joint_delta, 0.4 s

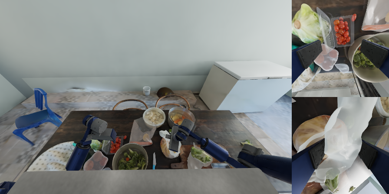R joints -66 74 38 -102 7 94 -20, 461 -208 133, 39 -9 -92, 87 -28 40, 59. L joints -93 -104 123 -117 16 118 -21, 426 259 185, 14 -1 -99, -7 -100 0, 86. Torso joints 692. Base. Camera 115 -2 858, 76 -1 -65, -1 -100 0

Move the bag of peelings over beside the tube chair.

R538501523408541625499488 B500500500
